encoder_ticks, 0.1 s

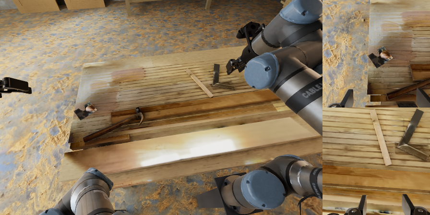R joints -76 -68 -113 -69 86 8, 444 -398 348, 36 2 -93, 8 -100 1, 52. L joints -45 -54 -110 -85 69 41, 382 411 435, 50 0 -87, 0 -100 1, 88. Camera 1 -2 803, 55 -9 -83, -16 -99 -1
1178,1277,761,1267,3029,2135,52,1541,1434,800,1084,2835,2515,88

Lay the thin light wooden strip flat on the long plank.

1140,1082,807,1348,3059,2057,52,1541,1434,800,1084,2835,2515,88
